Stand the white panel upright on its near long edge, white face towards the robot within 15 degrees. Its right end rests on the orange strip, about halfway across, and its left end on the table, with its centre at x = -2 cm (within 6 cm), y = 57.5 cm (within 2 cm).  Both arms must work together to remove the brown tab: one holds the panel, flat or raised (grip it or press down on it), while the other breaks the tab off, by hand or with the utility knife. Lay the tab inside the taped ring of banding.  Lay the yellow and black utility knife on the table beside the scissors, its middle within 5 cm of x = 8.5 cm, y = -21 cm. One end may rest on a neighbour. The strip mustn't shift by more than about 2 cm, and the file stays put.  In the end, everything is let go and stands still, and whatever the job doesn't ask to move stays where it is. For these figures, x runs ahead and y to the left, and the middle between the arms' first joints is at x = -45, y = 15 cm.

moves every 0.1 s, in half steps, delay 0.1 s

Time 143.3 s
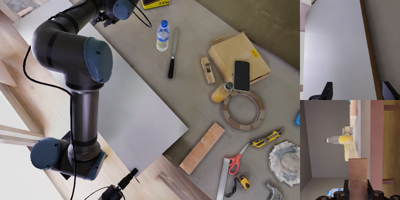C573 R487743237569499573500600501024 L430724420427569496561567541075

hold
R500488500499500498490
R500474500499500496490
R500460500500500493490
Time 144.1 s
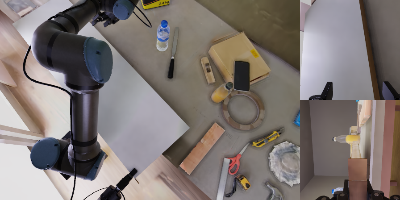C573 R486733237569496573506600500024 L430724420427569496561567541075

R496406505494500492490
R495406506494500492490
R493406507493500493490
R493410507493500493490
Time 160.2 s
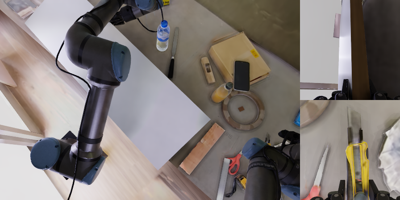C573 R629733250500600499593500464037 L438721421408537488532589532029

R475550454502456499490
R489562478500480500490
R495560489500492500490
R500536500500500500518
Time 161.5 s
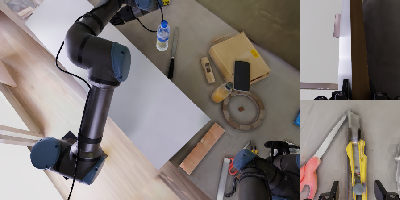C573 R625737243499600500599501489055 L438721421408537488532589532029

R450422551509492543508
R435446564511490553500
R423472575514490564500
R420478577512488565500
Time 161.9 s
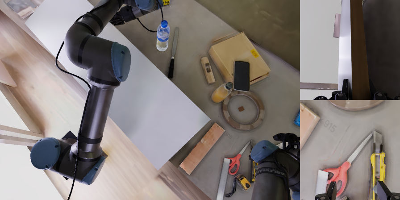C573 R616724252473596504596527495063 L438721421408537488532589532029

R420482577512488568500
R420482577513488567500
R423482578513490567500
R422482576513488567500
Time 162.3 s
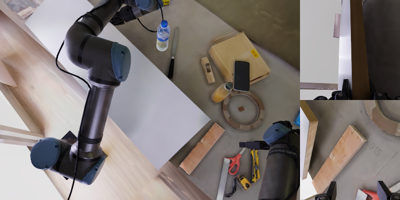C573 R601720266435576508576565505063 L438721421408537488532589532029

R421480579513486567500
R418482578513488567500
R420488577513488562500
R422494576510490559500
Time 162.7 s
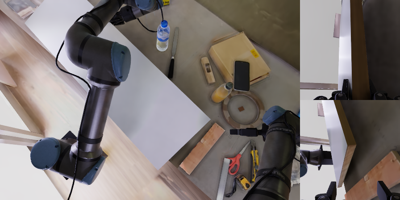C573 R585716281408538507538591517063 L438721421408537488532589532029

R423518568508492541500
R421540562505496524500
R422544539503498508500
R423536523
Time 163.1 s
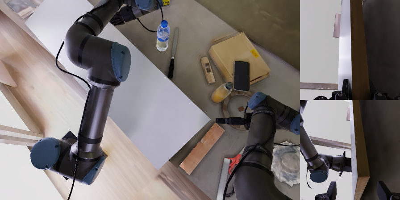C573 R573720291402519504520596522063 L438721421408537488532589532029

R424524508
R423518506
R451508503500500500460
R478502501500500500460
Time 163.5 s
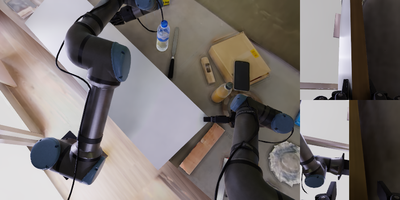C573 R560725293402519504519596522062 L438721421408537488532589532029

R501496502500500500460
R500496500500500500460
R500498500500500500471
R500498500500500500476
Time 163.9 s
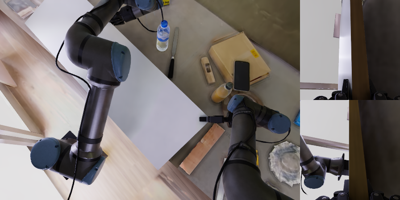C573 R558725293402519504519596522024 L438721421408537488532589532029

R500498500500500500476
R498488497499502498476 L502496499
R494478492499502496490 L502494499
R490462483504502492490 L501476492
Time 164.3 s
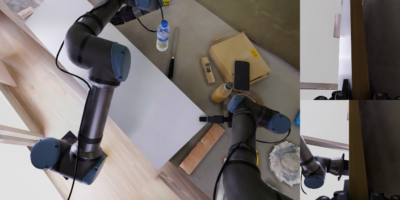C573 R558724293402519505520596521024 L438720421408537488532589532029

R491456477509502489490 L502462486499502498490
R491448470514502485490 L503446480
R491446467516502484490 L504442478499504498473
R492442464517502483490 L504440475503502498474
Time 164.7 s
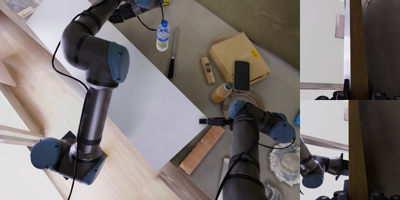C573 R556716288404527507528592528024 L438712418408538489533589532025

R492442464516502484490 L503440473505502494475
R498444462516504484490 L506446471510502490476
R504448460514502485490 L510448466511504487476
R517462456511502487490 L524462461509504489490
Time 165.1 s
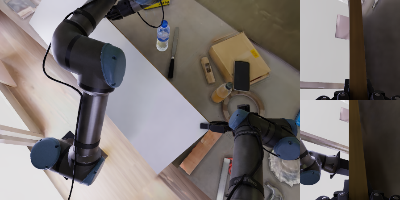C573 R555707282407534511536586535024 L439703414410542492537586535024

R526474454507502493490 L532472459506502491490
R535488453504502495490 L541488458
R539490455 L540492456
R535494463 L536496462500500500490
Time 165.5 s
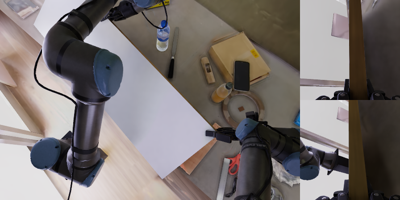C573 R559702274409539514541583538024 L445698407412547495542582539024

R529494469502500499490 L529496469
R516496484 L516500484
R508496494 L507502493
hold
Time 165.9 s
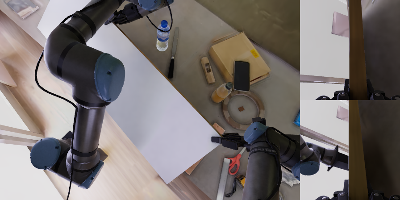C573 R564702269409539514541582539024 L449697402412547495542582539024

hold
R503498498 L502502496
R505498496 L504502495
R505490496500502497490 L504502495500502497490
R502480496 L502502496499502496490
R499472498501502494490 L499496498500502493517
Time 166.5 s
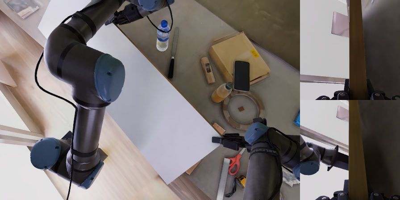C573 R564701269409540514542582539024 L450697402412548495543582539024

R497470500501500494490 L496492498500500493517
R494458505503498490490 L488478497503498490517
R490448507506498488490 L481472494505496489510
R488428514512496482490 L470456492508494484500
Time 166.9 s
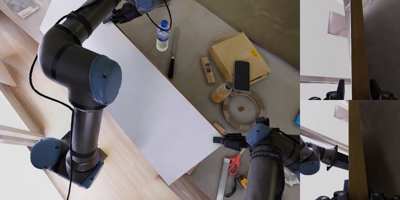C573 R564695268411543514545580539024 L449694402415552496547579540041

R486418515515496480490 L464448491513494481500
R484414516518492477490 L458444486515494477500
R484416519521492478490 L457444484517494476500
R486426518522492476490 L454448481517492476500
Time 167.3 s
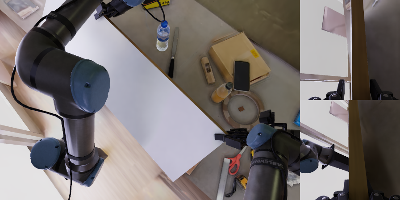C573 R561682270417553516554570547024 L442684400422562499554569548041

R486434515521492478490 L455452478520490476500
R488446514522492476490 L455460475519490479500
R488454511522492479490 L456462473521492478500
R488458511525492480490 L457468472520492480500
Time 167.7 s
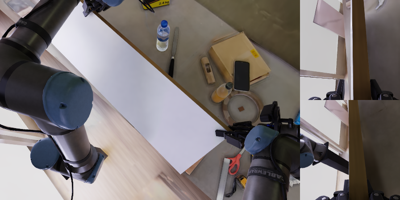C573 R559671273424563519560555559024 L434674396432573503560554559041

R487464507523492481490 L458470469522492479500
R489468505525490480490 L458476466522490479500
R489472505525490480490 L459478463522490479500
R491478504526490481490 L460486462522490479500
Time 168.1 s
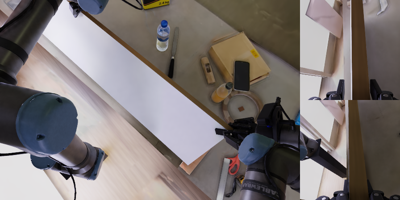C573 R558666274432569525562538568024 L426668391441580511562536569041

R492482503526490481490 L462488461522492479500
R493486500524490482490 L464494460523492481500
R494488502524490482490 L465496458522492482500
R493492500523492484490 L470500462518492484500
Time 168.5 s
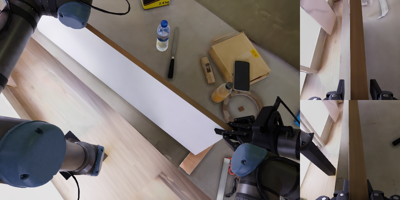C573 R557663274438572531561520577024 L419665384450584521562518577041

R494494502521494485490 L474502467517494486500
R496494501515494489490 L481504477512494489500
R497494502513496493490 L484504482510496493500
R497494502508496497490 L493506490504498495500
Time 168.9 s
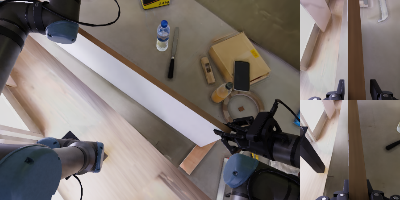C573 R556663273443574537559506580024 L415664378456585528559505580041

R497496502 L498506494
R497494502 L502506499
R498494504 L500506500
R498494504 L500508500
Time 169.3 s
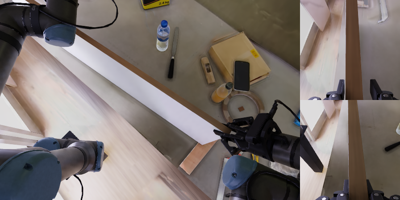C573 R556663273443573538559504581024 L414664377457586529559502581041

R498494504 L500508500
R498496501 L502506499
L501504502
hold
hold
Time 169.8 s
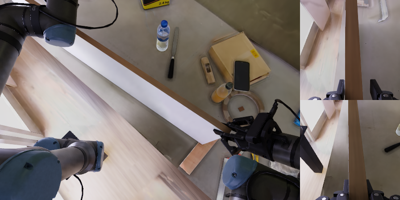C573 R556662274443573538558503581024 L414665377457586528559503581041

hold
hold
R498506501 L499502498506498501500
R498512501504500499490 L500506497508498501500
R500518500 L499506496507498500500
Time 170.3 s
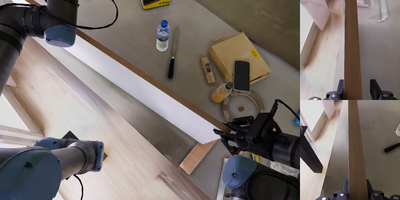C573 R556662274443573538558503581024 L414665377457585529559502581041

R502518496506500501490
R503512498
R503508498
R502504499499500498533 L500500500501500502516
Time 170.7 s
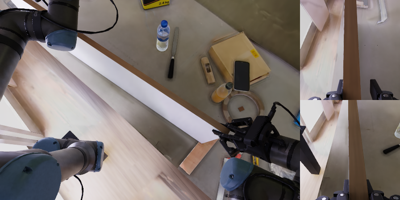C573 R556665274443571541558500581024 L414666377457585531558500581041

R502506499499500498533 L500500500501500502516
R502506499499500498533 L500500500500500500514
R503508498497500500523
R502508496498500501511
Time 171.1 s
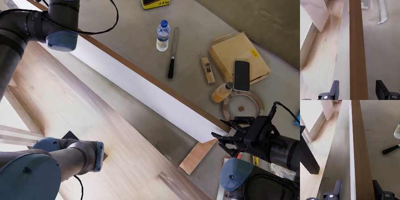C573 R556664274443572541558499581052 L414666377457585531558500581057

R500506497
hold
hold
R515482489 L511478492
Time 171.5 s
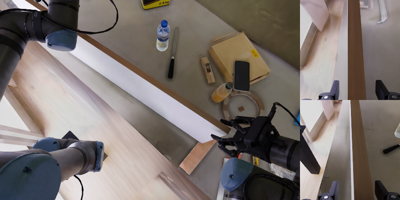C573 R556665274443571541558500581057 L414666377457585531558500581057

R531464478 L523454484
R547442469 L536434474
R549436465 L537428473
R545436467 L537432473
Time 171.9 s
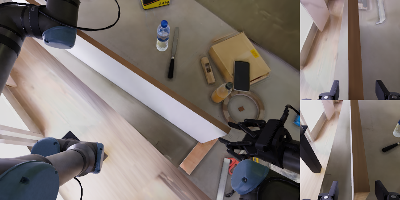C573 R562659270443572540558501581057 L418658374457585531558500581057

R544440468 L534434475
R526464481 L521462485
R513484491 L510482493
hold
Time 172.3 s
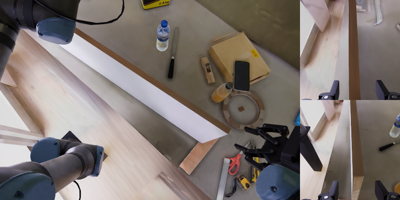C573 R568650265443572540558500581057 L423648370457585531558499581057

hold
hold
hold
hold
